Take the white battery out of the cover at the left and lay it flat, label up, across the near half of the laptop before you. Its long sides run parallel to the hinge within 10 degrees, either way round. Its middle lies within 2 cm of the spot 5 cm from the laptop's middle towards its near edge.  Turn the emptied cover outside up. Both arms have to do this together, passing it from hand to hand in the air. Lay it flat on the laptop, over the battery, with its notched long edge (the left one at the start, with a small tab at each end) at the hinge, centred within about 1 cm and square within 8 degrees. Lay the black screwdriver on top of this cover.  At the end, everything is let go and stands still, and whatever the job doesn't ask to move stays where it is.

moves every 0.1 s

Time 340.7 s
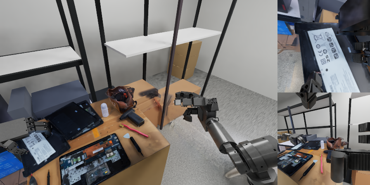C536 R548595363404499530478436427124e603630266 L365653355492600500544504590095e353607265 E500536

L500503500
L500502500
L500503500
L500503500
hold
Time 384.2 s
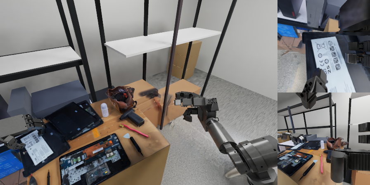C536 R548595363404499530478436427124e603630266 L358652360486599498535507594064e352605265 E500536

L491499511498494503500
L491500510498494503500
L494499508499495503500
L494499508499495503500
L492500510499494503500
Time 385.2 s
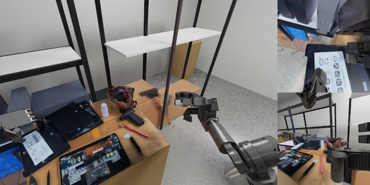C536 R548595363404499530478436427124e603630266 L351653368477597490517514598064e352605265 E500536

L498504497
L496501495
L495500493
L495500493
L495501494
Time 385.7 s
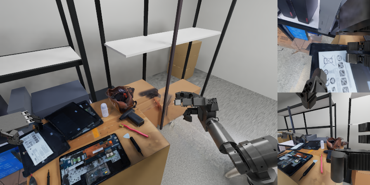C536 R548595363404499530478436427124e603630266 L349654365478597490517514598066e351605263 E500536

L498496496
L501492499
L505495496501502499509
L510499492501504497509
L511501491501505496500
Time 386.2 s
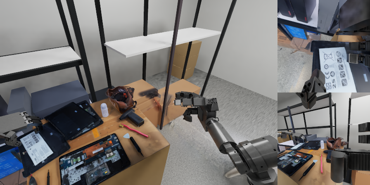C536 R548595363404499530478436427124e603630266 L352652362480598492521513597073e350605261 E500536

L507500494501503498500
L507501494500503498512
L508502493500504497512
L508501494501503497505
L507501494501503498500
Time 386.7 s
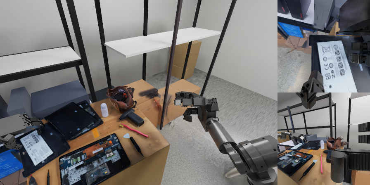C536 R548595363404499530478436427124e603630266 L355652359484598494528510596083e350606260 E500536

L506501494500503498500
L506501495500503498500
L505501496
L504500497500501499512
L504501496501502499512
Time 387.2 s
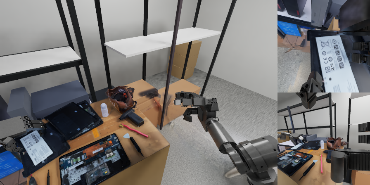C536 R548595363404499530478436427124e603630266 L358653357486599495532509594091e350607259 E500536

L504501497501502499505
L504501497
L504500497500501499500
L503501497500502498500
L502500498
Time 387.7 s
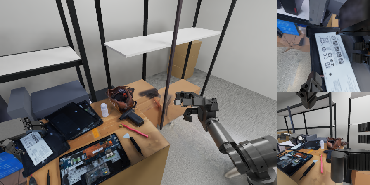C536 R548595363404499530478436427124e603630266 L359653355488599496535508593093e351607259 E500536

L503500498
L503500498500501499500
L502501498
L501501498
L502500498500501500500
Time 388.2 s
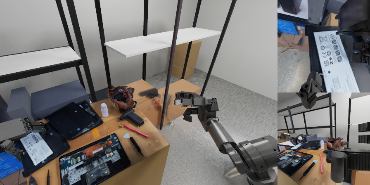C536 R548595363404499530478436427124e603630266 L361653354489599497536507593093e351607259 E500536

L502500499
L502500499501501499500
L502500498
L502501498
L501501499500501499500
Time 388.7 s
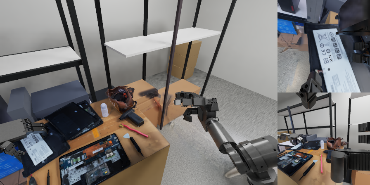C536 R548595363404499530478436427124e603630266 L362653353490599497538506592093e351608258 E500536

L502500499
L502499499
L501500499
hold
hold
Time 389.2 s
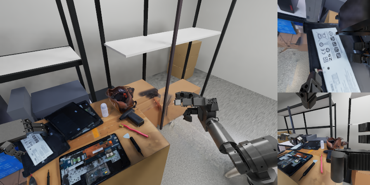C536 R548595363404499530478436427124e603630266 L362653353490599498539506592093e351608259 E500536

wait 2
L497499505499499500492
L494499510499497501492
L493498512499496502500
L492499511499496502500
L495499507
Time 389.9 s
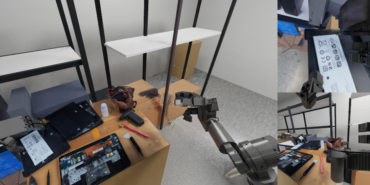C536 R548595363404499530478436427124e603630266 L359652358488599496533508594084e351606261 E500536

L496499507499498501492
L494499509498497501492
L494499510499497501500
L495499509499497502500
L495499508499497502500
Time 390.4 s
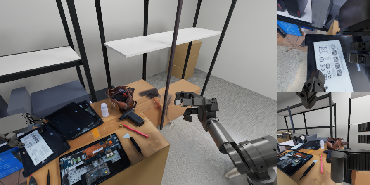C536 R548595363404499530478436427124e603630266 L356652362486599493528511595076e352605265 E500536

L496500505
L497499505500498500494
L497500506499498500494
L496500505499498501500
L497499505
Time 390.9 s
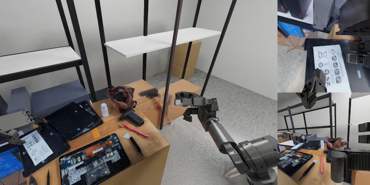C536 R548595363404499530478436427124e603630266 L354652365485598491524512596069e352604267 E500536

L497500504500499501500
L498500504
L498500503499499501500
L498499503
L498500503500499500500
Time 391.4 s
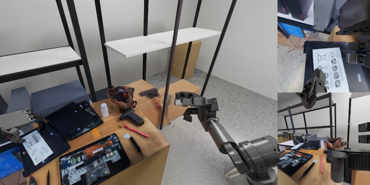C536 R548595363404499530478436427124e603630266 L353652367484598490522514596069e352603268 E500536

L499501502
L500503501
L500503501
L500502501
L500502501
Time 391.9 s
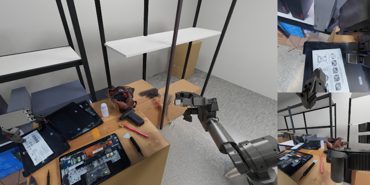C536 R548595363404499530478436427124e603630266 L353653367484598490521513597069e353603269 E500536

L500502500500499500500
L500502500
L500503500
L500502500
L500502500
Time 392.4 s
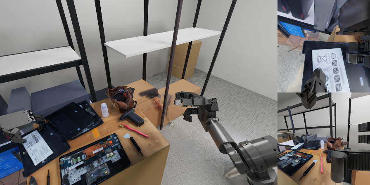C536 R548595363404499530478436427124e603630266 L353654367484598490521514597069e353604269 E500536

L500502500
L500503499
L500502500
hold
hold
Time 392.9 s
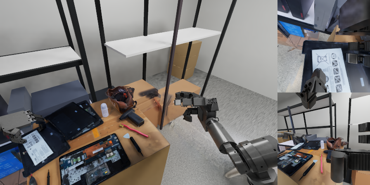C536 R548595363404499530478436427124e603630266 L353654368485598490521513597069e354604270 E500536

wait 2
L498500498
L497501496
L497500496
L497500497
L498500497
L498500497
